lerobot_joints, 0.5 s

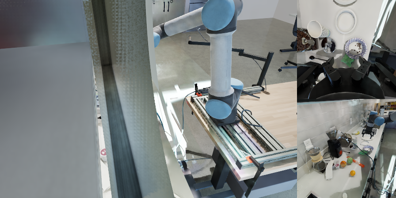R joints -229 -78 105 -124 -82 33, 501 -314 195, 19 1 -98, -97 -16 -19, 85. Camera 631 762 774, -19 -79 -58, -97 24 0
{"j1.pos": -228.7, "j2.pos": -78.3, "j3.pos": 104.8, "j4.pos": -123.7, "j5.pos": -81.7, "j6.pos": 32.8, "grip.pos": 100}

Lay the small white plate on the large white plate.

{"j1.pos": -240.1, "j2.pos": -60.6, "j3.pos": 100.4, "j4.pos": -139.8, "j5.pos": -77.7, "j6.pos": 40.2, "grip.pos": 100}
